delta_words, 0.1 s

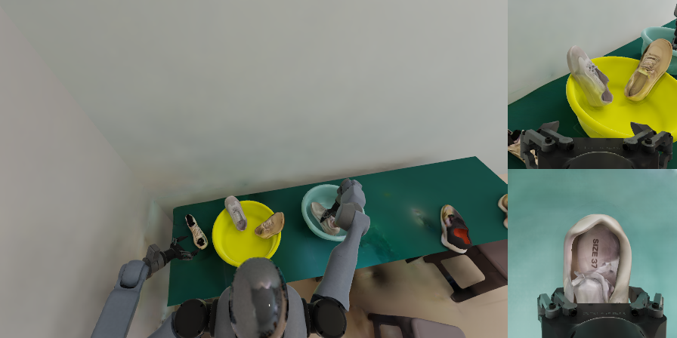R 416 1244 559, -31 93 -20, -86 -37 -36, 80. L -327 1047 364, 56 58 60, 77 -9 -63, 103. Camera 1304, -2 78 62, 100 3 0

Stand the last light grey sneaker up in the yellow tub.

R right 15 up 52 away 7 tipaway 5 ccw 1 tipleft 2 close 40 L tipaway 0 close 1
